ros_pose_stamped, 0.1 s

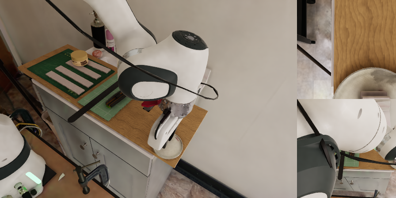R 293 -324 38, 0 3 -100, 100 -3 0, 28. Camera -36 -420 533, 63 34 -70, 53 -85 7
pose: {position: {x: 0.2932, y: -0.3236, z: 0.0383}, orientation: {x: -0.718, y: -0.696, z: -0.009, w: 0.011}}
gripper: {position: 0.0284}

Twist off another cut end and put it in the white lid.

pose: {position: {x: 0.2925, y: -0.3297, z: 0.0353}, orientation: {x: -0.718, y: -0.696, z: -0.002, w: -0.001}}
gripper: {position: 0.0173}
